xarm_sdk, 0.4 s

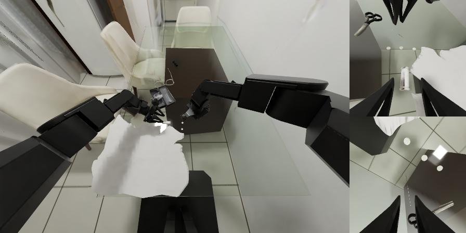R 541 -89 54, -1 0 -100, 82 57 -1, 24. L 531 101 58, -17 -82 -55, -98 10 16, 44. Base. Camera 220 25 609, 51 0 -86, 1 -100 0
right.set_servo_cartesian([540.6, -88.9, 54.5, -179.5, -0.4, 124.9])
right.set_gripper_position(207)
left.set_servo_cartesian([531.2, 101.0, 57.6, 164.0, -55.3, -82.6])
left.set_gripper_position(373)
base.move(0.0, 0.0, 0.0)

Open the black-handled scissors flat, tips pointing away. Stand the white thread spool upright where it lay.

right.set_servo_cartesian([587.9, -124.6, 69.2, -180.4, 0.0, 101.9])
right.set_gripper_position(215)
left.set_servo_cartesian([533.1, 96.1, 59.7, 164.3, -55.6, -83.1])
left.set_gripper_position(377)
